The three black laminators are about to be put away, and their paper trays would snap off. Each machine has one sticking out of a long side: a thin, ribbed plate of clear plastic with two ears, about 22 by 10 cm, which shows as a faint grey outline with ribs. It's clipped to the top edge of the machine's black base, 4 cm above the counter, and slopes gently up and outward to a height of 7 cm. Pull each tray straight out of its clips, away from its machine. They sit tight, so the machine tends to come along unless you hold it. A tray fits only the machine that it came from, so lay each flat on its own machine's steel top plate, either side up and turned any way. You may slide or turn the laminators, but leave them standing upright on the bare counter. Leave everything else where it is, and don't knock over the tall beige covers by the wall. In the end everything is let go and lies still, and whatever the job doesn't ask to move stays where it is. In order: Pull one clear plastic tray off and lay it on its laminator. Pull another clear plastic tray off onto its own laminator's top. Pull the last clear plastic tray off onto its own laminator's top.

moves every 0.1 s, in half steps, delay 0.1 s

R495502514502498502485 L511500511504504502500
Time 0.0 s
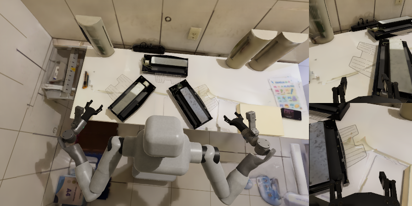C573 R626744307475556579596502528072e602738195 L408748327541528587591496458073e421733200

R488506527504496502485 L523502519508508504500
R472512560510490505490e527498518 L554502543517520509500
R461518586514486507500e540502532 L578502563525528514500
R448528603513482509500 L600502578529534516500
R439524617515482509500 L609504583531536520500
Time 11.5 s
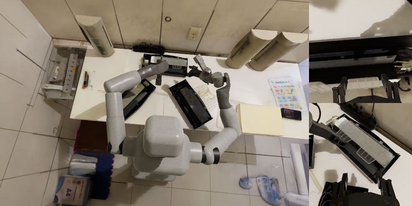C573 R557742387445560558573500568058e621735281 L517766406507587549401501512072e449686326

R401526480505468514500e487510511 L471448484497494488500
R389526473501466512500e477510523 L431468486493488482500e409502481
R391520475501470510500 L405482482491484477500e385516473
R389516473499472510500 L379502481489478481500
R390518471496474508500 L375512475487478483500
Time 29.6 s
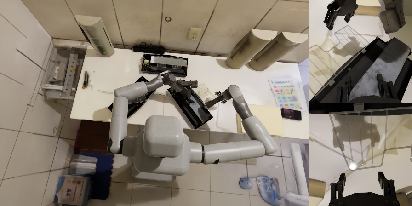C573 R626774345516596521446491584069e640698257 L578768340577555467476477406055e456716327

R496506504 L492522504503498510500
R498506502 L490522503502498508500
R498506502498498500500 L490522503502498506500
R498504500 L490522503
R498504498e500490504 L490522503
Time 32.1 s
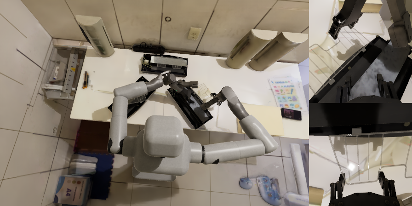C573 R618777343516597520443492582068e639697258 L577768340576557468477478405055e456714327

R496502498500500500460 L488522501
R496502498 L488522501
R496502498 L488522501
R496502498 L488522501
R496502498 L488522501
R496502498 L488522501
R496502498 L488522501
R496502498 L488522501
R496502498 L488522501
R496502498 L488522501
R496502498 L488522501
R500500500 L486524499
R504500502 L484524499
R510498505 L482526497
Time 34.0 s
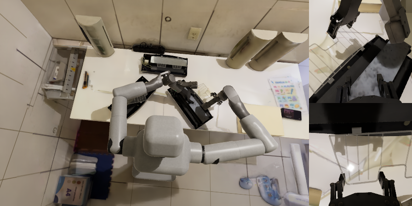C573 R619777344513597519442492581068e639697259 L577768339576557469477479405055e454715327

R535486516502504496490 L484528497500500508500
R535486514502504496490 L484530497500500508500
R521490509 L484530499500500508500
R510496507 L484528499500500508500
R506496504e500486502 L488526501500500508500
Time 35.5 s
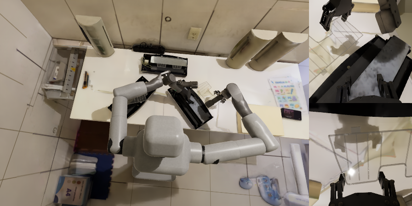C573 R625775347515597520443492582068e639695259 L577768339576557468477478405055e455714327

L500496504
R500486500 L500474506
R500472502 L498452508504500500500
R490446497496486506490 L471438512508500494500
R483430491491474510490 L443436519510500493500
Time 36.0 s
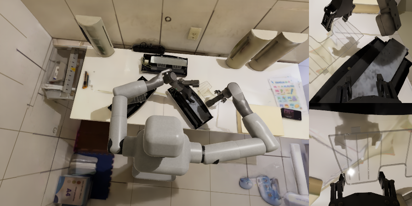C573 R624771346514597519441493580068e639694260 L576762340575559469477478405055e453711327

R464440492493472510490 L406448528512498493518
R445462489491472510490 L386458529515500491518e383502475
R409488479487464511490 L368474532515498491512e376514463
R385502475487458513490 L368482528513498489500
R387512473487462511490 L378488527513498491500
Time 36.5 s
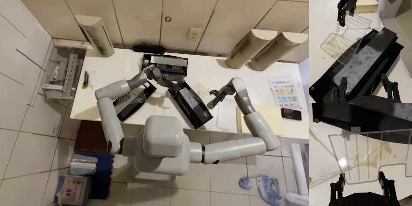C573 R609762342500599511422493562068e638692261 L550752347579556476477491403072e430709322

R399516476487468511490 L388490525510498493500
R433528480492480508490e490482527 L421492517506500494500
R463538484496492502490e493486514 L449496513504498498500e465514474
R489530489 L478500505e485514487
R494522496 L492500500
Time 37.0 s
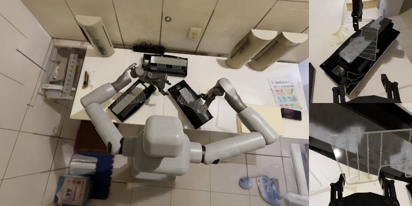C573 R591768337492600503412491547068e636689268 L530750351582554480477499403072e413709314

R498514498
R498508498
R498504498
R500504498
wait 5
R500500498500500500514
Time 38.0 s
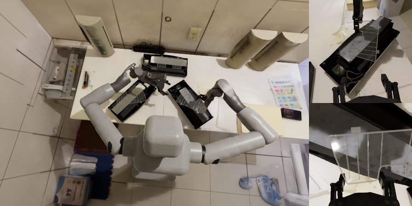C573 R591770337492600503412492547068e636689269 L529750351582553480477499403072e413710313

R500500500500500500505
hold
hold
hold
hold
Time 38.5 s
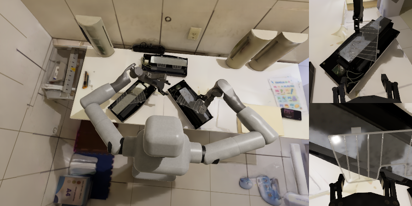C573 R591770337492600503412492547071e636689269 L529750351582553480477499403072e413710313

R502488504
R504476506
R505454510
R507440510
R510442527506498498500
R514452539510498497500e490464505
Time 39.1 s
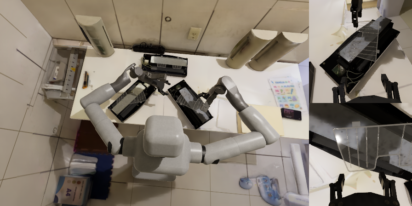C573 R592762339492600503412492547071e636687268 L529750351582553480477499403072e413710313

R521464557514500493500e487460513
R530470572519500489500
R523480555514500493500
R512488535508500496500
R505494518
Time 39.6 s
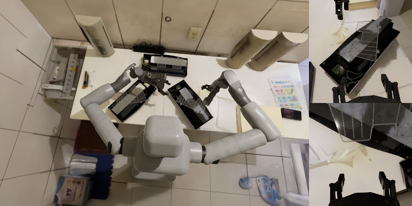C573 R598754352498599515411491546071e633682271 L529750351582553480477499403072e413710313

R500498506e494484502
Re496486500
hold
hold
hold
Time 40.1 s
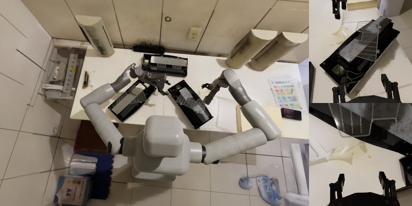C573 R598754353498599516411491546071e632680272 L529750351582553480477499403072e413710313

hold
hold
hold
hold
hold
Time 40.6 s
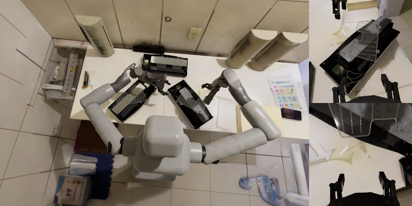C573 R598754353498599516411491545071e632680272 L529750351582553480477499403072e413710313

hold
hold
hold
hold
hold
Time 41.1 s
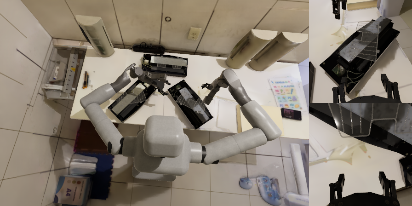C573 R598754353498599516411491545071e632680272 L529750351582553480477499403072e413710313

done
